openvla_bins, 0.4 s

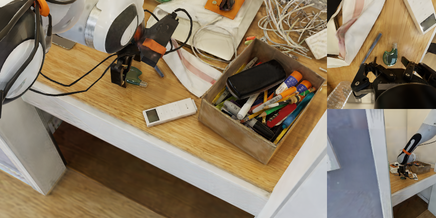R -88 -95 1082, -1 51 86, -39 79 -47, 87. Camera 893, 0 -51 -86

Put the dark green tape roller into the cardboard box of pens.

128 128 128 128 128 128 253
